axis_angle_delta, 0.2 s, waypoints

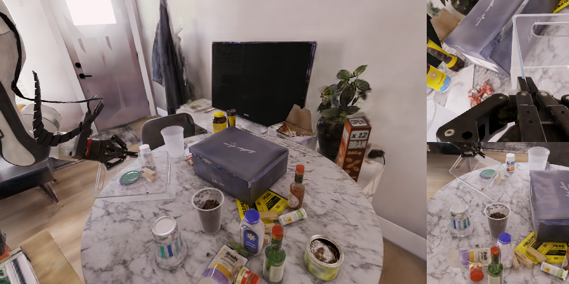R 448 234 196, 78 -49 -40, -62 -47 -63, 4. Camera 152 -415 573, 66 58 -47, 63 -77 -7

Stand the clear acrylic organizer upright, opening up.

position: 2.0 1.3 -2.6; rotation: -0.54 0.84 -0.07 17.0; gripper: 0.0
